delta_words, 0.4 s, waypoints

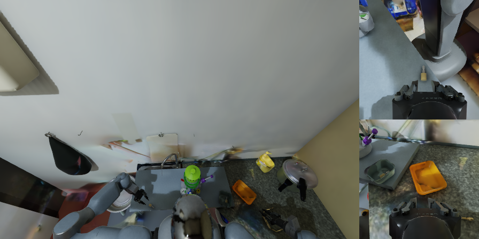R 596 1194 223, -31 73 61, 92 8 37, 28. L -268 1230 291, 43 87 -25, -50 0 -87, 33. Camera 1313, 0 72 70, 100 1 0

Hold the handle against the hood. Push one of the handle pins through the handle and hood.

R right 66 down 72 near 76 tipnear 8 cw 7 tipright 8 close 1 L right 0 tipaway 0 open 2
